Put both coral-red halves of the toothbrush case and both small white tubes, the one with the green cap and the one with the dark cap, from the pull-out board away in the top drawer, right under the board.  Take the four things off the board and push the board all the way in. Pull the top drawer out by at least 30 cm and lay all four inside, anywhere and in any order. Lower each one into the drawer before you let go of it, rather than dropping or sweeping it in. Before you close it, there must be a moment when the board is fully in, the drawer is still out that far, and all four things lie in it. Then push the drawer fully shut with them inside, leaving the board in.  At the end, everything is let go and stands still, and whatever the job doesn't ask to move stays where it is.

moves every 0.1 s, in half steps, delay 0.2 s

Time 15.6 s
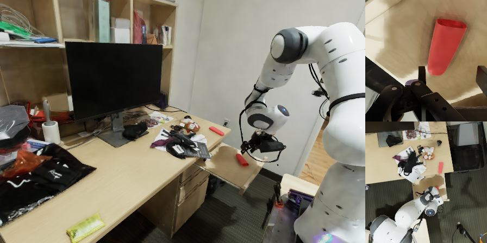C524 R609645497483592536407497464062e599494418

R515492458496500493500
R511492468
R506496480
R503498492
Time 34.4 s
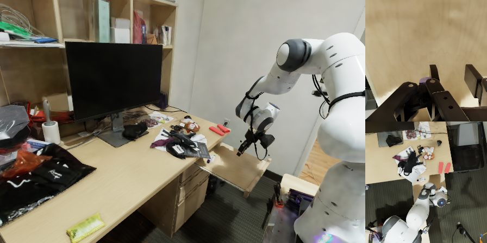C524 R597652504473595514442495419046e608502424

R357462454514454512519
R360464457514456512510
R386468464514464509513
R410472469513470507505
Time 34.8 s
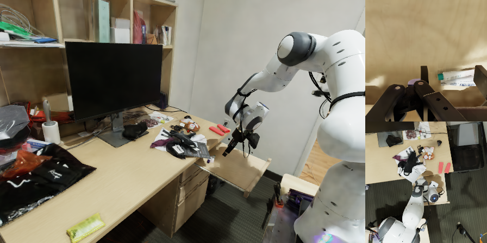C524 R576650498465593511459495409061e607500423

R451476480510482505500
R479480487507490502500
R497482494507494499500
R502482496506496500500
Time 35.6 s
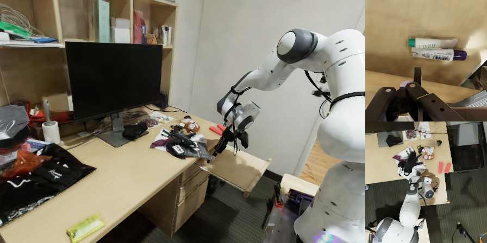C524 R562648494459591509474498404070e605499422

R499492496
hold
hold
hold
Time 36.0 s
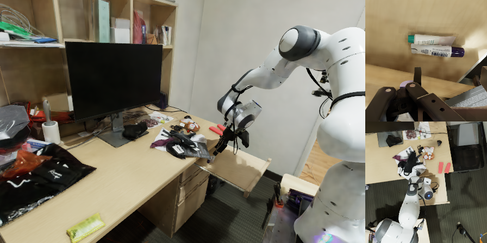C524 R562646493459591510474499403070e606497421

R499504501
R500504503
R500504503
R500504503
R500504503
R499504501
R499504501
R499504501
R499504501
R499504501
R499504501
R498502504
R498502504
R498500504
R498500504
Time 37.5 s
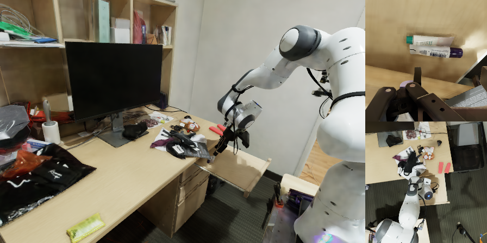C524 R563646493459591510474499403070e607497421

R493510513507508516464
R488518519512516533464
R490524521513518540460
R499526525512516539460
R502522526509512530460
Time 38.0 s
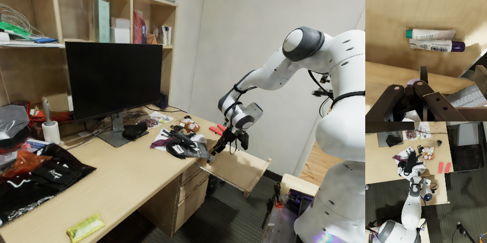C524 R560646493453587515470500405053e611499423

R497518523508508520468
R487512512505504511478
R483506505503502506488
R474514505
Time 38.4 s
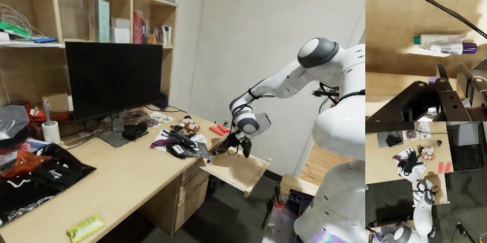C524 R562650497441577523463499407010e627508426

R470524509
R467536512
R464546512
R467548512
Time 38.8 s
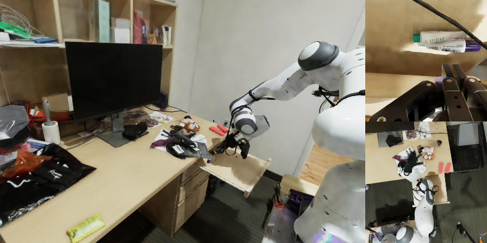C524 R559651498440576524462499408007e628512427

R470546512
R477536511
R484528509e488532508
R491520508e494522506
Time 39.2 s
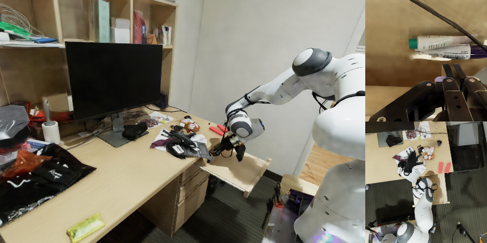C524 R554657499439576524462498408007e626517429

R494512506
R494508503503496497500
R496506501503494497500
R509506495496494484500
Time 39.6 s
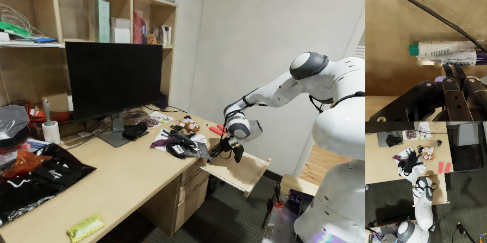C524 R554659500440576524461498408007e625520430

R523506489491494473500
R534506484485496461500
R540498478483496453500
R549488473481498454500
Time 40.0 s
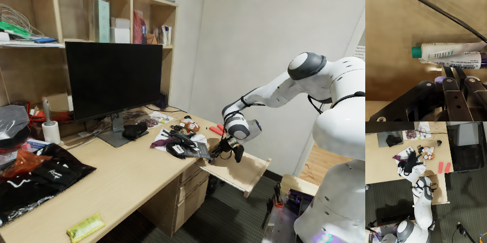C524 R556661500445581522462499407007e619518430

R563488465483498459500
R573488458483500464500
R580488457482500470500
R583488454481500471500
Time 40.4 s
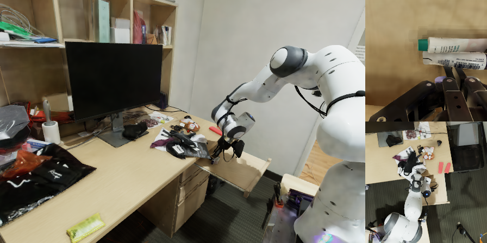C524 R561662499464592517463503407007e604513428

R500500500500500500500
R500500500500500500500
R497502503
R503502503
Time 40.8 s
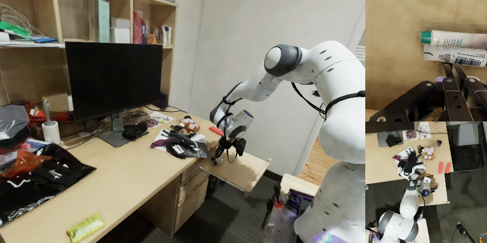C524 R563662498467593516463504407007e599511426

R503500503
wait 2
R504494493496500498534
R506490480494500500534
R519488471494502500526
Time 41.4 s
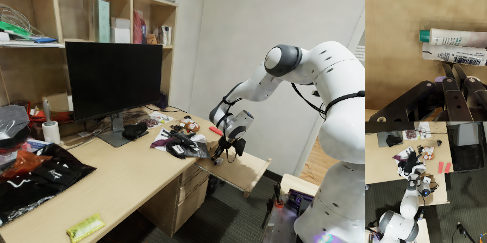C524 R563662498467593516463504407008e599511426

R531488463493502498516
R546486456494502500500
R558486453494500500493
R566484451496500501486
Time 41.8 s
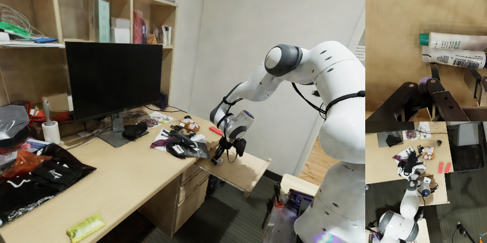C524 R565662497468593516463503407035e600510426

R568484452496500501488
R500500500500500500500
R500500500500500500506
R489500505500500500505
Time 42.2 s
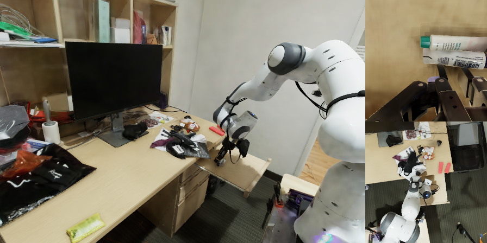C524 R569662496468593516462503407021e602509426

R487500501
R493500501
hold
hold
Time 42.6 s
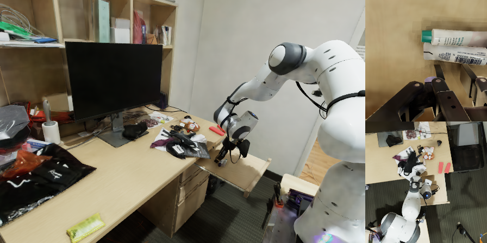C524 R568662496468593516463503407026e603509426

hold
hold
hold
hold
hold
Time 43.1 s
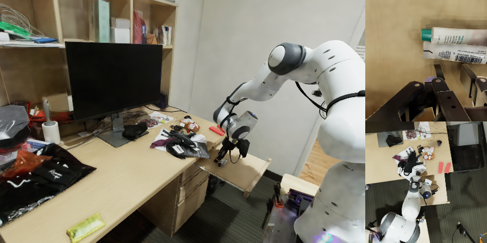C524 R568662496468593516462503408026e602510426

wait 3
R506490494
R510480493
R522478488
R532476481
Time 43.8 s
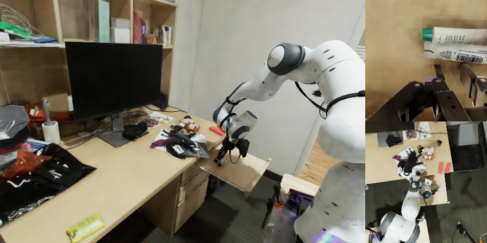C524 R568662496468593516462503408026e602509426

R539472474
R543468467497498500500
R539444468489502491500
R530422471482506484500
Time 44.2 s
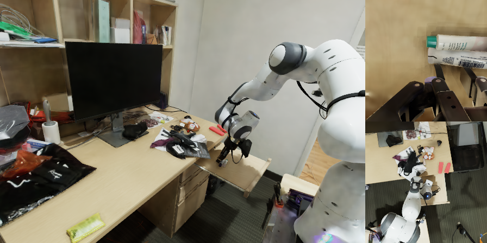C524 R573661496470594516460503408026e602507425

R516424476479532484500
R501432477479558487500
R494452473480576491507
R501472469480584494507
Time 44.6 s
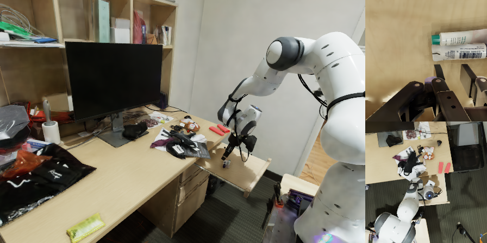C524 R578655496477597512453500412026e596502422

R509482472482588495508
R513484476482590495500
R512484481483592497505
R510484482483592497500
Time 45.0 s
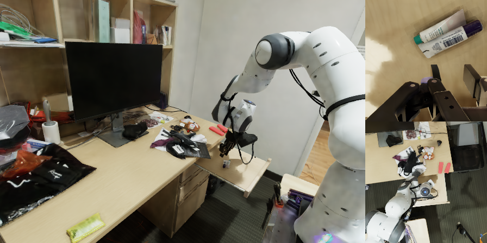C524 R577651495486598512421496439035e584499416

R510490482483592497505
R510494482482592495500
R513498485480592494505
R513502488480592494500
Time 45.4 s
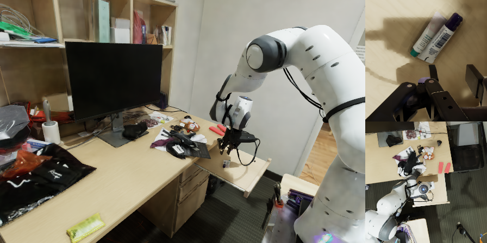C524 R578647494493599509401495487041e574499410

R512504492483582494505
R510506493486574494500
R509510495490548495500
R506512494493528498500
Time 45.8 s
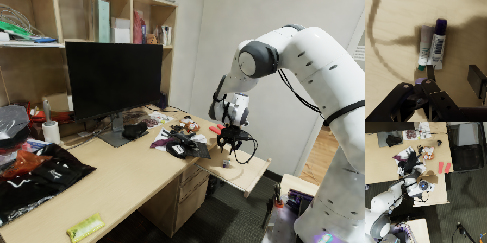C524 R579646493499600503405498531046e569501406

R506512494494512500500
R504512493496506501500
R504510493
R503508492
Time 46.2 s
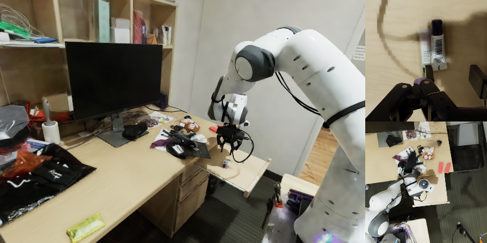C524 R579646493500600502409500541046e567503406

R502508493
R502506496
hold
hold
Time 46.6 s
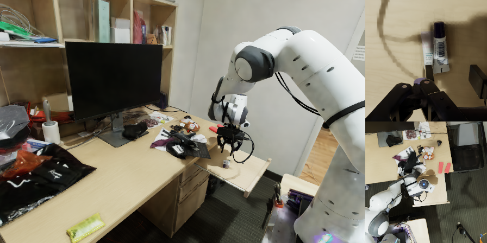C524 R580647492500600500409500542046e567503406

hold
hold
R496500501
R494500500
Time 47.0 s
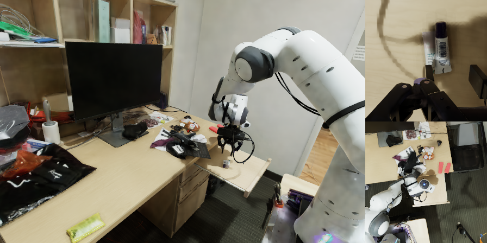C524 R580647492500600500409500542046e567503406

R496502498
R496502498
hold
hold
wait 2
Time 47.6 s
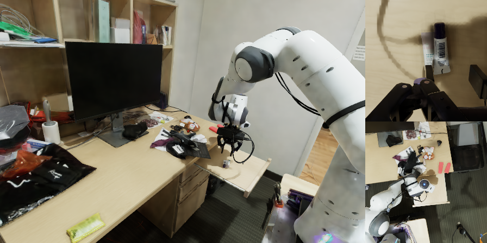C524 R580647492500600500409500542046e567503406

hold
R494508476500494500495
R489518450500488500495
R486536425501482499491
R488546412503480497500
R495552428503484497500
